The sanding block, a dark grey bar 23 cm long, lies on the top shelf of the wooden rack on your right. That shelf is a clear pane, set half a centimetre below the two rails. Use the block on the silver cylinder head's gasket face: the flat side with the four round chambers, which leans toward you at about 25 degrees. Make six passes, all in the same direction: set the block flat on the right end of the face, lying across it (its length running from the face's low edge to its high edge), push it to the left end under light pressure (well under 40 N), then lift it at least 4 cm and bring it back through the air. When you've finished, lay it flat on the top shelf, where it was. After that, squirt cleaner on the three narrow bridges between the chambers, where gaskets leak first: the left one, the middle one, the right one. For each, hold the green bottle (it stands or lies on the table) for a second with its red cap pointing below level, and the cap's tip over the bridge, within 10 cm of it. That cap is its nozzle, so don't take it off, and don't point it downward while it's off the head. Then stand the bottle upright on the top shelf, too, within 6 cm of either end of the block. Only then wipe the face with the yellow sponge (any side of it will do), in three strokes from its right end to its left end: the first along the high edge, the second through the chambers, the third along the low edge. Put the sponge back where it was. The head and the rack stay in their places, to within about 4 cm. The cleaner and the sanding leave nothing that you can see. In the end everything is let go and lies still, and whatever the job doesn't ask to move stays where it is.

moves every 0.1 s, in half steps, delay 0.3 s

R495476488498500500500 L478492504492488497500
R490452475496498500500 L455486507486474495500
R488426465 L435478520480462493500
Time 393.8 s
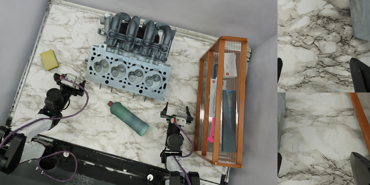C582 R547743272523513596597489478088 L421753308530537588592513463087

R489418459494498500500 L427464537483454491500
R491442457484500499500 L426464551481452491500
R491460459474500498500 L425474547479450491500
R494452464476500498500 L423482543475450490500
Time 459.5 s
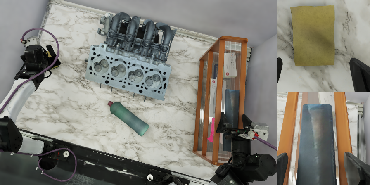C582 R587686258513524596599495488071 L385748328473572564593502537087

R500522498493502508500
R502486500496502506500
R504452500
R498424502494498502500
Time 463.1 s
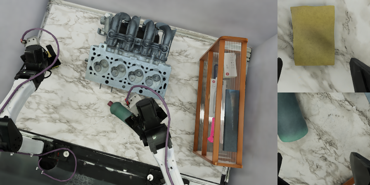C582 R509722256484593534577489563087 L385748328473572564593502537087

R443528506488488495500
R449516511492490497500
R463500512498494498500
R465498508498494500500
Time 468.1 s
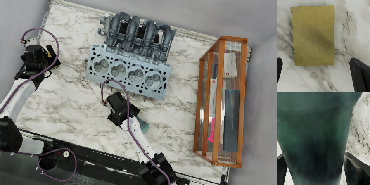C582 R487761257490599508561499579070 L385748328473572564593502537087

R504510494
R504510494
R504510494
R504510494
R504510496
R504510494
R504510494
R504510494
R504486496504498504490
R504460496509498513490
R502436496515498519490
R500412498518498525490
R497392520525494516490
R499380538530490504490
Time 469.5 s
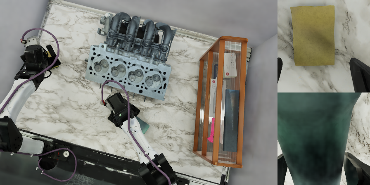C582 R487760256489599509561499579070 L385748328473572564593502537087

R508386559533488492490
R511388573535486486490
R518392583537486482490
R522400586537486480490
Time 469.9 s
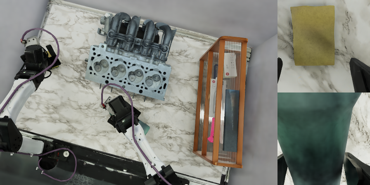C582 R486751255484598515559498580070 L385748328473572564593502537087

R526408586538488479490
R528418588538488477490
R530418590540488477490
R530414592542490477490
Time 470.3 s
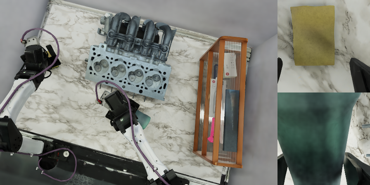C582 R486740265487595528554483582070 L385748328473572564593502537087

R530408596544492475490
R531402598544494473490
R530406592537494462490
R531412580529494454490
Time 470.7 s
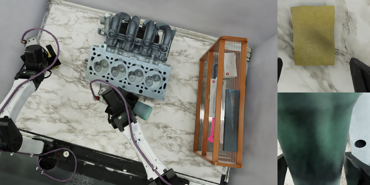C582 R488734274494592539546468583070 L385748328473572564593502537087

R531416568522494445490
R535420552516494441490
R535412546516492439490
R535402544520490439490
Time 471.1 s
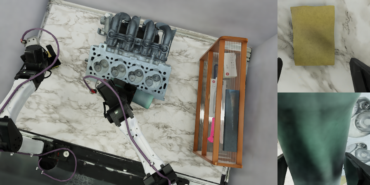C582 R489727286504587550537452580070 L385748328473572564593502537087

R537388547528488440490
R539376551534488440490
R535382546538486442490
R529390544540486445490
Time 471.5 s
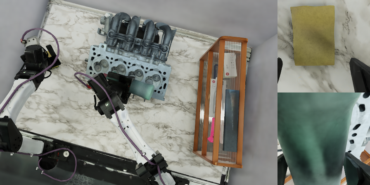C582 R489722293521582554520443580070 L385748328473572564593502537087

R524416532535492458490
R521432521530496472490
R521432513529502484490
R521428511529504492490
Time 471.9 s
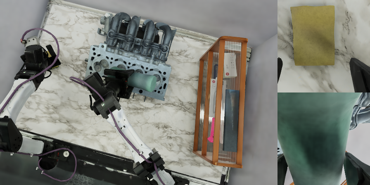C582 R491716298531572562501434575070 L385748328473572564593502537087

R522418507528506496490
R520410507528506498490
R520408505528506498490
R522408503526506498490
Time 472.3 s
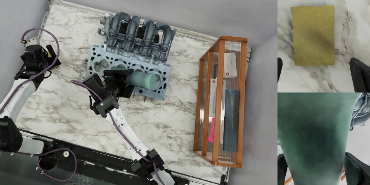C582 R491720300536567564490434575070 L385748328473572564593502537087

R522408503526506498490
R522410501524506498490
R522414501524506498490
R518430501520506497490
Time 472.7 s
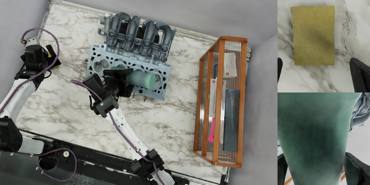C582 R491720301536567565490433574070 L385748328473572564593502537087

R512454503514504499490
R506484504506504498490
R500506504
R498512504
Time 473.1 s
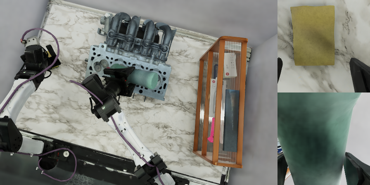C582 R494709301537560571491427567070 L385748328473572564593502537087

R496512504
R496512504
R496512504
R496514504
